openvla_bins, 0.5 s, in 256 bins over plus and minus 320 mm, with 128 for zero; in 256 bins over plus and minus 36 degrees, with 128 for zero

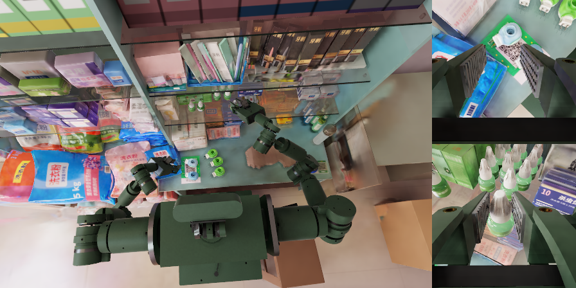R 96 -211 1152, -36 -43 83, 88 -46 15, 25. L -220 111 1246, 29 2 96, 75 62 -24, 39. Camera 1397, -2 -34 -94

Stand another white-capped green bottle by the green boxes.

71 142 134 127 121 119 44 128 128 128 128 128 128 124
